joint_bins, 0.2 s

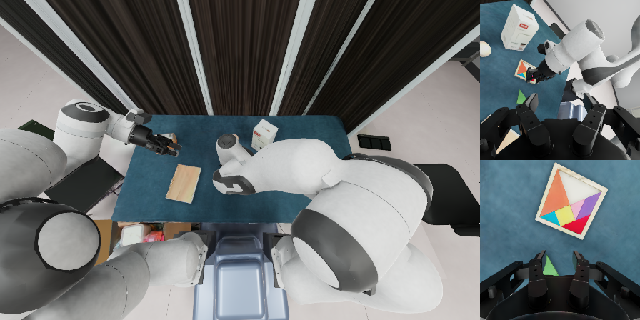R joints 20 12 18 -140 -7 152 49, 379 55 86, 0 0 -100, -77 -64 0, 44. L joints 6 -7 23 -131 -41 80 43, 374 259 339, -18 -86 -48, -68 -24 69, 74. Camera 104 2 879, 40 1 -92, 3 -100 0

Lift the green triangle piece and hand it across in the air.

130 134 128 133 125 129 127 131 129 132 129 129 124 124 127 222
